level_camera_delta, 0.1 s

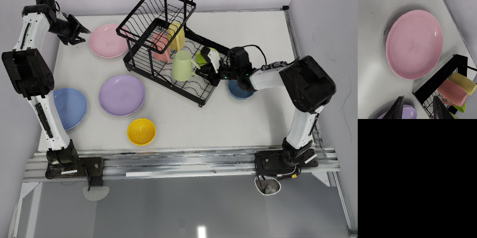R 67 897 596, -85 41 33, -43 -16 -89, 13. L -400 855 748, 43 82 38, 66 -57 49, 39. Camera 1009, -1 92 40, 100 2 0

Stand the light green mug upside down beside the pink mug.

R478497508511494500487 L475528502498501509501
